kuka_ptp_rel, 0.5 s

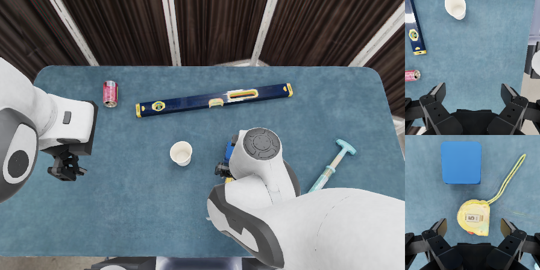R joints 6 -5 17 -165 4 160 -16, 326 -119 74, 0 0 -100, -17 -98 0, 85. L joints 1 -42 0 -154 -1 114 45, 333 254 308, 2 -1 -100, -100 -2 -2, 85. Camera 172 -12 846, 36 1 -93, 2 -100 0

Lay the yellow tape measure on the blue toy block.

R: PTP_REL {A1 0.06, A2 0.12, A3 0.21, A4 -0.50, A5 -0.14, A6 0.69, A7 0.41}
R: GRIP(84.5)
